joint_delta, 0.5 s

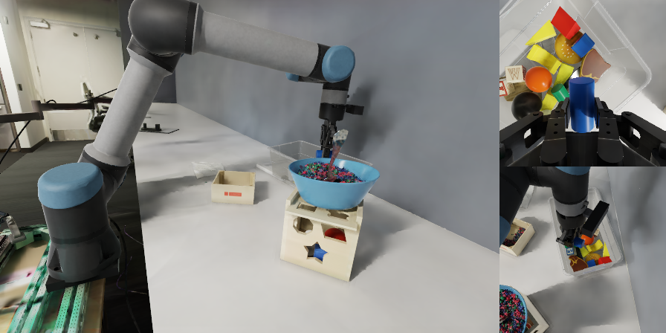R joints -195 -62 71 -97 -91 18, 687 -43 159, -3 0 -100, -54 -84 2, 27. Camera 124 -618 355, 43 85 -32, 90 -44 5

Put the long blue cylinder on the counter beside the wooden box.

R458307785424506375473
